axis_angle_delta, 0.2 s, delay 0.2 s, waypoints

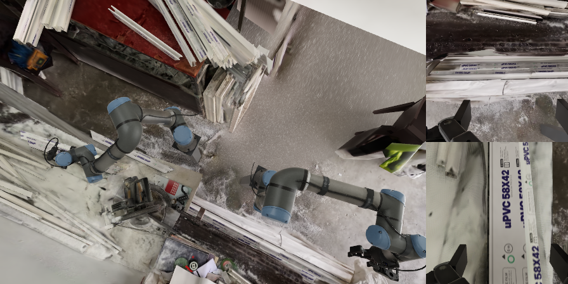R 448 -917 140, 8 -50 -86, -99 -14 0, 87. L 195 759 439, 48 -1 -87, 0 -100 1, 87. Camera 194 2 1518, -18 -9 -98, -45 89 0

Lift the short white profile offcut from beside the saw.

right position: 0.0 -1.2 -4.9; rotation: 0.54 -0.12 0.84 0.1; gripper: 7.7
left position: -0.1 0.1 0.0; rotation: -0.02 0.01 1.00 0.1; gripper: 8.7
